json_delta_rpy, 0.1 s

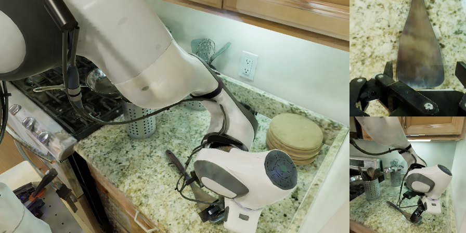R 423 -325 37, 10 33 -94, 96 -28 0, 88. Camera 77 -473 706, 55 50 -67, 67 -74 0

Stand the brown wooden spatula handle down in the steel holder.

{"arm": {"position": {"x": 0.2, "y": 1.2, "z": -3.0}}}
